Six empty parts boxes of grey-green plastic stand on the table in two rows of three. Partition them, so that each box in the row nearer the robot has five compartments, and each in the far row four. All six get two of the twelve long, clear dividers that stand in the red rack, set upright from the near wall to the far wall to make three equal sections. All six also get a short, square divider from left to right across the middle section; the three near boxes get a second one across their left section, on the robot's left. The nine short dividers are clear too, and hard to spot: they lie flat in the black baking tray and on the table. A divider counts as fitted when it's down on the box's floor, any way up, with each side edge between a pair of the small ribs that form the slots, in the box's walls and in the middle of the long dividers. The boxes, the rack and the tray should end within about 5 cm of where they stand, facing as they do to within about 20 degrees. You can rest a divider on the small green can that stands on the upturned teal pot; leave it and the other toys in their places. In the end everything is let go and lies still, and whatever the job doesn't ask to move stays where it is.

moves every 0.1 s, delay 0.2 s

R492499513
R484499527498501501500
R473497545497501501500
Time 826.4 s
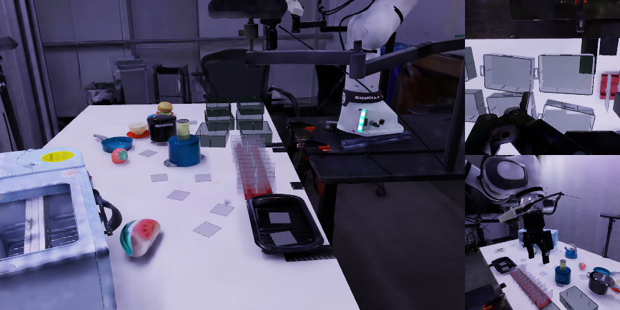C522 R532553607504598521503521402088e642454578

R465496561497501501500
R457495574496502501500
R452496582495502500500
R448497587494502500500
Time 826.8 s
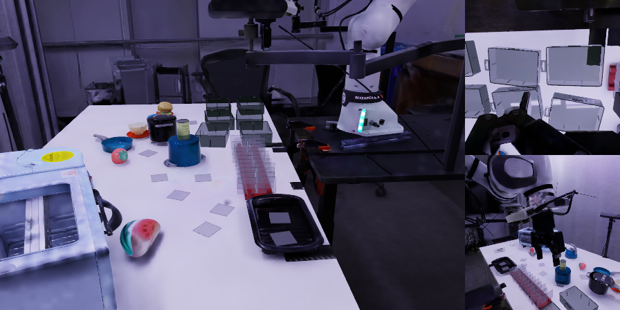C522 R526552617501598517501517402088e636452580

R445497589494503500500
R443498588493503501500
R441498588493503501500
R443498584494502501500
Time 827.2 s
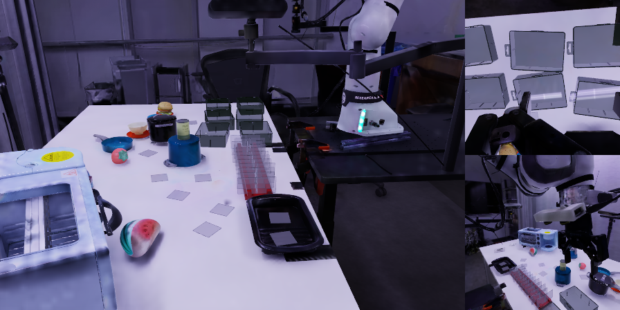C522 R514550640499599511498511401088e617447586

R446499580495501501500
R452499572495501500500
R457498564495500499500
R463497555496500499500
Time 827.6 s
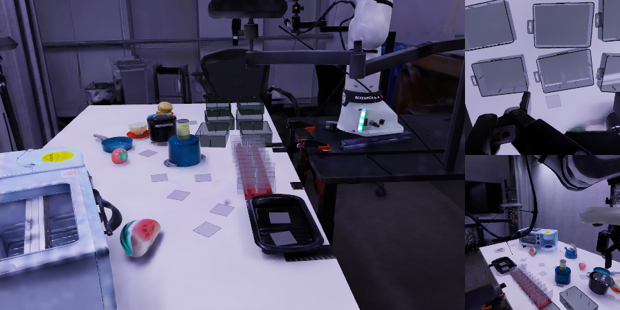C522 R500550664495600505494505400088e595448593

R467496548497499499500
R477497533
R486497520
R492497510
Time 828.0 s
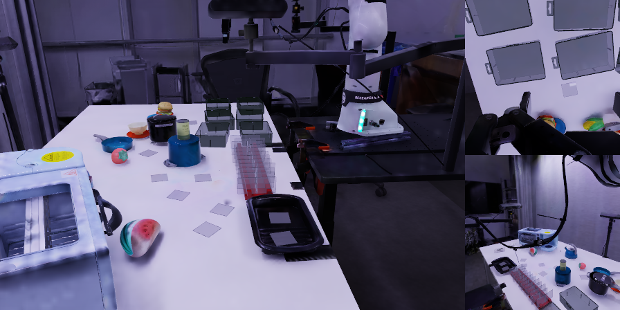C522 R490550679495600502493502400088e579453598

R496495504
R498494502
R499495502
R499496502
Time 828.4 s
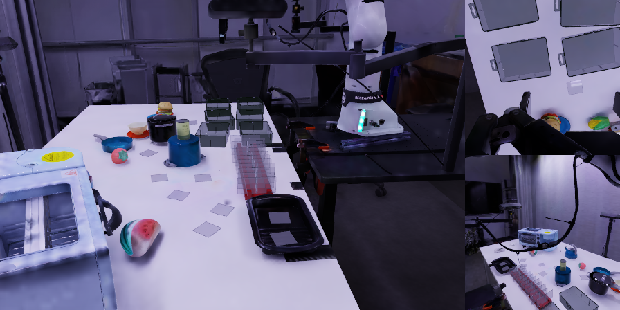C522 R488550682496600502494502400088e574455600

R499499502
hold
hold
hold
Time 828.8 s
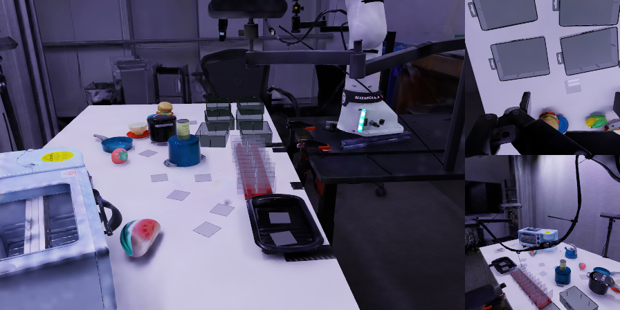C522 R488549682496600501494500400088e574456601

hold
hold
hold
hold
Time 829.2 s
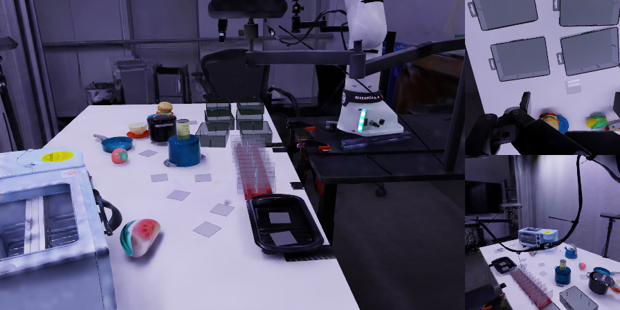C522 R487549683496600501494500400088e574456601

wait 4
R496499485500500501500
R492499471500499502500
R485499451500498504500
R482499435500498506500
R481498426501497508500
R483498423501497509500
R487498428501498508500
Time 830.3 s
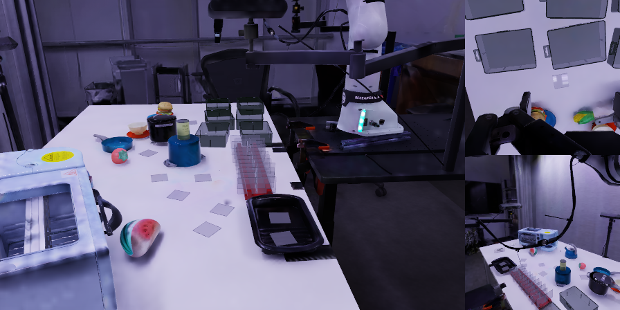C522 R482549671494600499498499400088e575455598

R490498434502498507500
R493499444502499506500
R495500452503499505500
R500500469503500503500
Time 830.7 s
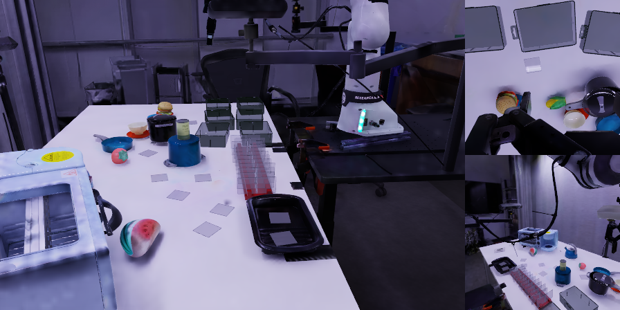C522 R474549651487599497502498400088e581451593

R504500482503501502500
R506499493503501502500
R506499497503501502500
R506500498503501502500
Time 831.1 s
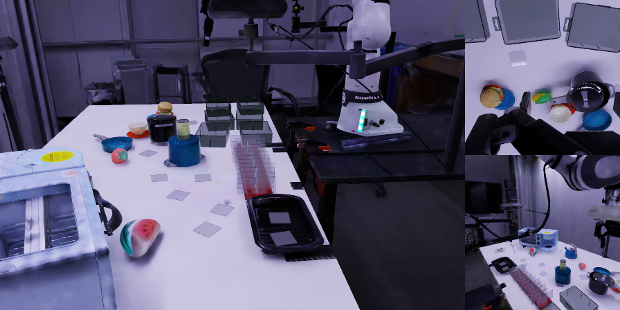C522 R472549641485599497504497400088e584450591

R505500498503501501500
R505500497
R503499497
R501499497
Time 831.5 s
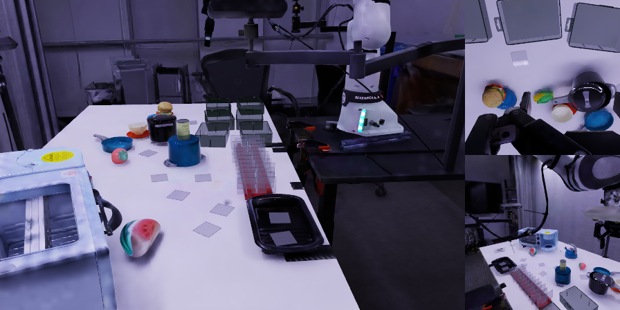C522 R473549641484599498503499400088e585450591

hold
hold
hold
R499501501
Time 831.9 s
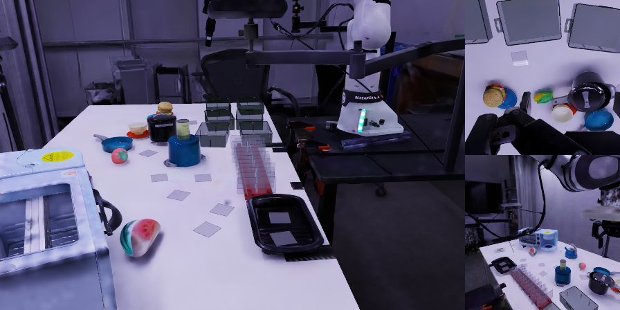C522 R474549640483599500503500400088e587449591

R499501501
R499501501
R499501501
R499501501
R499501501
R499501501
R499501501
R499501501
R499501501
R499501501
R499501501
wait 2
R503505490
R507511479500500498500
R514519464499500497500
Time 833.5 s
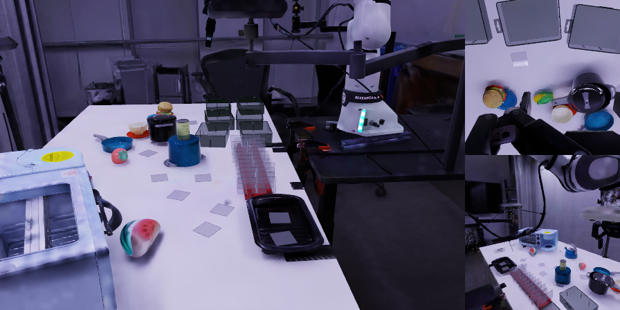C522 R474549640484599499503500400088e587449590

R519524453499500496500
R525527443498500494500
R530528437498500493500
R533527433498500493500
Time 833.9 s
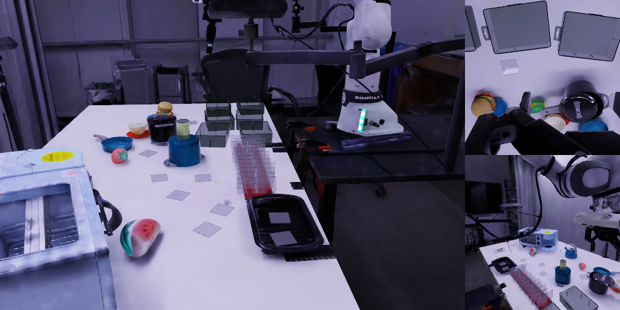C522 R476555631489599499503499400088e587449589

R535528432497500493500
R534526436497500493500
R533524441498501494500
R530521448498501495500
